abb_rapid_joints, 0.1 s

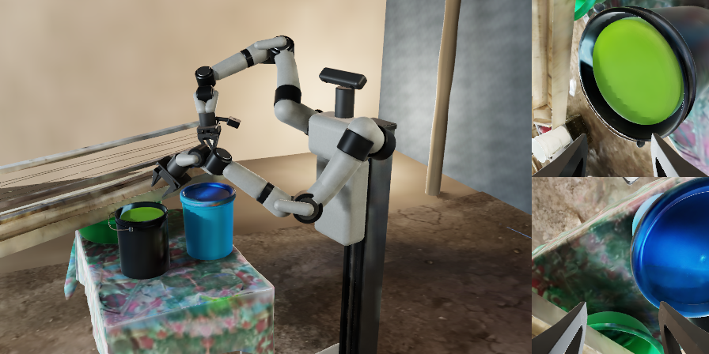R joints -32 136 -25 -126 8 -60 -58, 299 -363 329, -8 7 -99, 64 77 1, 49. L joints -25 -15 -34 -97 -71 -9 -83, 560 -233 283, 35 -55 -76, -41 64 -65, 44. Torso joints 640. Base. Camera 1227 1272 912, -54 -77 -34, -82 58 0
T_ROB_R: MoveAbsJ [-32.3,135.9,-25.0,-125.7,7.6,-59.5,-57.6], vmax, fine, tool0;
T_ROB_R: g_MoveTo 49.1;
T_ROB_L: MoveAbsJ [-25.1,-15.1,-34.4,-96.9,-70.8,-9.3,-82.7], vmax, fine, tool0;
T_ROB_L: g_MoveTo 43.5;
Set_torso [640.0];
Set_base [0.0,0.0,0.0];

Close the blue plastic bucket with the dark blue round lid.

Stop;
